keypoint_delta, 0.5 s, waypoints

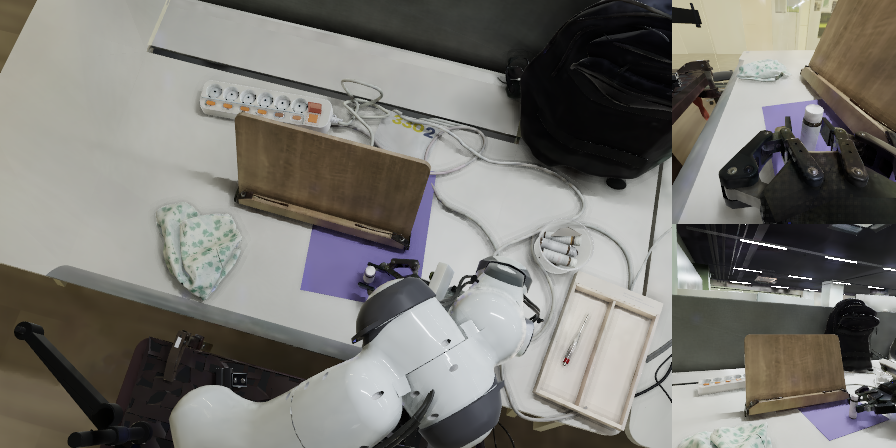R 69 1270 276, -87 25 42, 43 0 90, 44. Camera 1322, 0 96 30, 100 0 0

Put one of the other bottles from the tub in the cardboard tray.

R614413499525566483529566492
